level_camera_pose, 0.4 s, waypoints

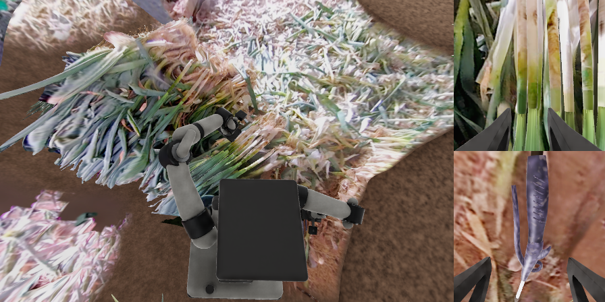R 471 1449 316, 0 100 -1, -99 1 10, 67. L 25 1026 619, 18 96 21, 75 1 -66, 32. Camera 1558, 0 89 46, 100 0 0
R618862329500600499401501510067 L506757405518596521575501434032

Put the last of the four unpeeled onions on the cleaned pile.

R618862329500600499401501510068 L507757404518596520575499434033
